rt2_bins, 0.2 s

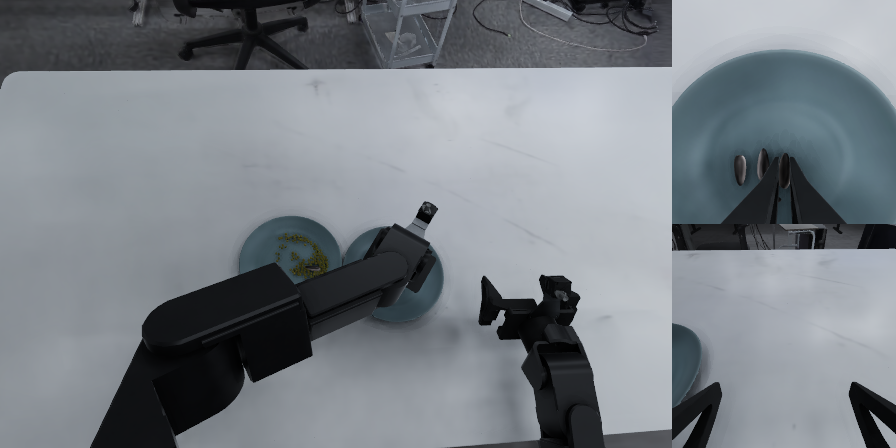R 425 -303 72, 92 -3 -38, -3 -100 0, 99. L 480 -116 25, 21 -15 -97, -59 -81 0, 8. Camera 203 55 755, 45 -8 -89, -7 -100 6

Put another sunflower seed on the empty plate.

0 128 128 128 128 128 128 2 128 128 128 128 127 128 198
